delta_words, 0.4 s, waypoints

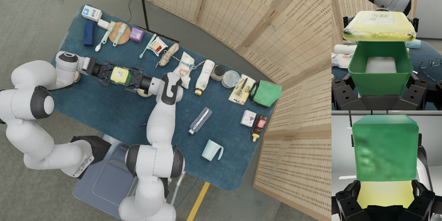R -230 1175 313, -95 -9 30, -30 -1 -96, 75. L -266 1242 322, 94 18 -29, -29 -1 -96, 69. Camera 1405, 0 99 11, 100 0 0

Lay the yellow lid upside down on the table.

R right 20 down 23 near 32 tipnear 33 tipleft 6 close 40 L left 19 down 20 away 39 tipaway 2 cw 1 tipleft 5 close 40
